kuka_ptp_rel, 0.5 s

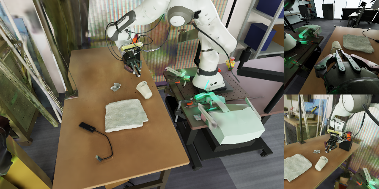R joints 15 41 -45 -108 58 73 17, 464 -18 100, -29 84 -47, 94 33 0, 16. Camera 599 866 764, -13 -72 -69, -98 18 0

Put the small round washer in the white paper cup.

PTP_REL {A1 0.19, A2 0.03, A3 -0.23, A4 0.00, A5 0.03, A6 -0.12, A7 0.00}
GRIP(0.3)
